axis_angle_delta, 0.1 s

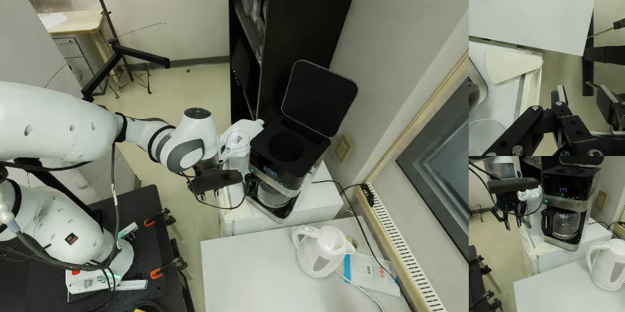R 386 40 181, -5 -19 -98, -100 1 5, 38. Camera 325 -369 943, 21 57 -80, 94 -35 0

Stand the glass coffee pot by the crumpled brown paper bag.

position: 1.8 -2.3 -0.6; rotation: 0.98 -0.17 -0.13 10.6; gripper: 3.7
